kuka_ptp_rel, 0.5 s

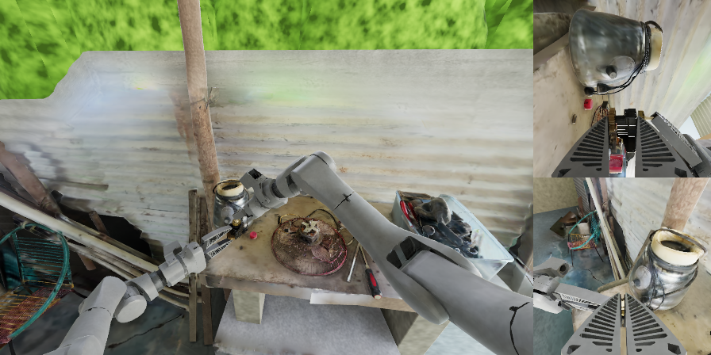R joints -31 -10 -38 -92 5 -68 37, 490 130 173, 38 60 -71, 85 -53 1, 5. L joints 55 12 -24 -48 -43 62 -57, 469 163 102, 71 -71 1, -1 1 100, 45. Base. Camera -106 24 673, 87 0 -50, 0 -100 0

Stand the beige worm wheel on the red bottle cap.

R: PTP_REL {A1 1.39, A2 0.00, A3 0.33, A4 -1.41, A5 0.31, A6 -2.37, A7 0.56}
R: GRIP(0.0)
L: PTP_REL {A1 0.00, A2 0.00, A3 0.00, A4 0.00, A5 0.00, A6 -0.07, A7 0.01}
L: GRIP(0.7)
